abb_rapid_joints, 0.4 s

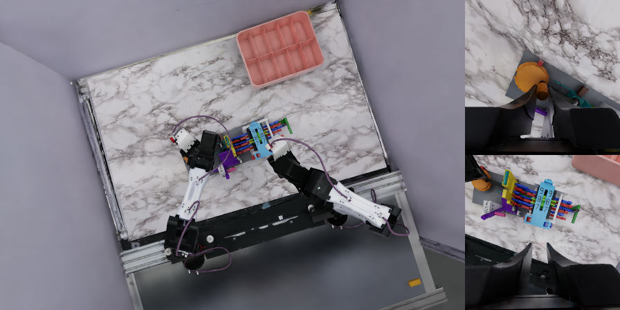R joints 45 70 69 -51 15 18, 231 -116 217, 59 24 -77, 38 -93 0, 30. L joints -30 105 75 -45 -27 -62, 349 159 68, 42 29 -86, 57 -82 0, 21. Camera 228 49 1462, 5 -1 -100, -29 -96 0
T_ROB_R: MoveAbsJ [45.5,70.0,69.1,-51.0,15.3,17.8], vmax, fine, tool0;
T_ROB_R: g_MoveTo 29.9;
T_ROB_L: MoveAbsJ [-30.4,105.4,74.9,-45.4,-26.8,-62.3], vmax, fine, tool0;
T_ROB_L: g_MoveTo 20.9;

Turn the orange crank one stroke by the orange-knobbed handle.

T_ROB_R: g_MoveTo 30.0;
T_ROB_L: MoveAbsJ [-30.5,105.0,74.2,-45.3,-26.6,-62.2], vmax, fine, tool0;
T_ROB_L: g_MoveTo 17.3;
